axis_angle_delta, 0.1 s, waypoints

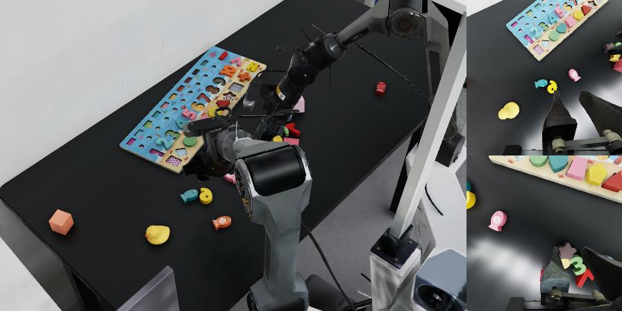R 343 -118 33, 27 14 -95, 46 -89 0, 44. L 315 108 108, 39 -26 -88, -54 -84 0, 40. Camera -267 723 1117, 43 -50 -75, -77 -64 -1

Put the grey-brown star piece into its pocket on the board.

right position: 0.0 0.0 -1.4; rotation: 0.35 0.31 -0.88 1.1; gripper: 4.4
left position: -0.1 0.1 0.0; rotation: -0.23 0.74 -0.63 0.6; gripper: 3.9
